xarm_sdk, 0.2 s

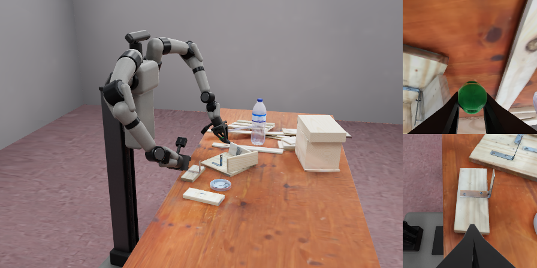R 279 -136 99, -1 85 -53, 100 1 -1, 0. L 341 299 75, 45 0 -89, 0 100 0, 25. Camera 923 -1647 847, -33 88 -34, 94 35 0
right.set_servo_cartesian([279.2, -136.0, 98.5, -179.2, -57.9, 89.9])
right.set_gripper_position(0)
left.set_servo_cartesian([340.9, 298.7, 74.7, 179.9, 27.0, 179.8])
left.set_gripper_position(234)

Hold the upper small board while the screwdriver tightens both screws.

right.set_servo_cartesian([279.2, -136.1, 98.5, -179.2, -57.8, 89.9])
left.set_servo_cartesian([333.1, 294.6, 59.4, 180.1, 22.5, 179.9])
left.set_gripper_position(125)
